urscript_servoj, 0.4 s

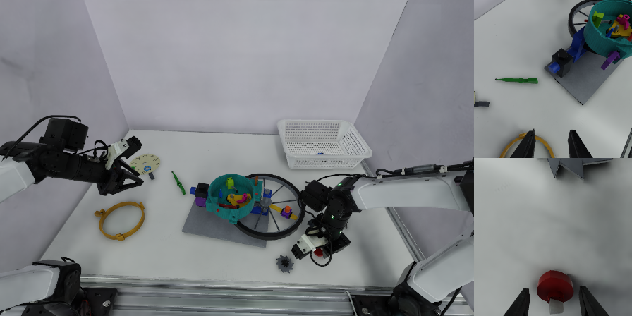R joints 43 88 43 -46 0 -74, 163 -249 23, -2 -2 -100, 90 44 -3, 47. L joints -6 57 50 -45 34 37, 247 282 211, 44 -60 -67, -81 -59 -1, 25. Camera -174 11 666, 75 0 -66, 2 -100 2
servoj([0.7436, 1.5430, 0.7490, -0.8015, -0.0023, -1.2842]) # right
rq_move(130) # right
servoj([-0.0978, 1.0032, 0.8699, -0.7921, 0.5919, 0.6441]) # left
rq_move(188) # left

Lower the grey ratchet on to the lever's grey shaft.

servoj([0.7433, 1.4947, 0.8115, -0.9049, -0.0043, -1.2846]) # right
rq_move(128) # right
rq_move(191) # left
